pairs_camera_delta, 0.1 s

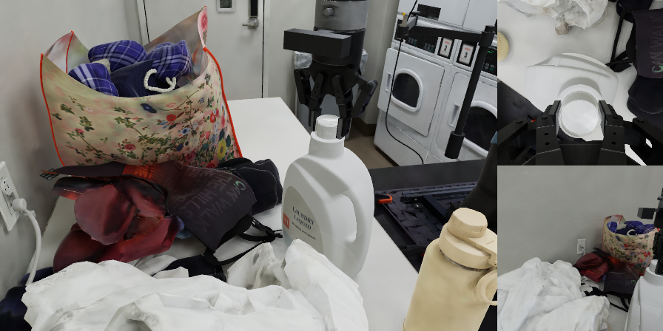R 134 -69 634, 0 87 50, -77 -31 55, 40. Camera 551, 0 -87 -50

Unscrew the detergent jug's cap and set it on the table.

position x=-1 y=-16 z=-8 rotation rx=+0.1 ry=+0.0 rz=+0.2 grip=-40
